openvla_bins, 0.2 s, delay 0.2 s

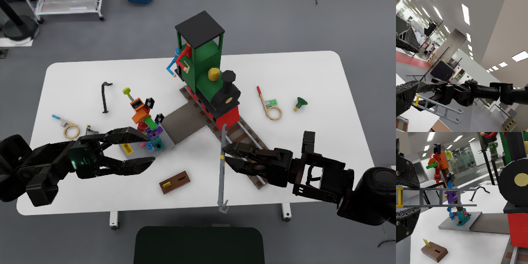R 74 61 680, -89 -19 42, 16 72 67, 31. L -104 37 562, 99 -12 -3, 12 88 45, 46. Camera 856, -1 -39 -92

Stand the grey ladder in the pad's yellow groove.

110 132 119 123 118 141 0 137 144 139 139 119 136 124
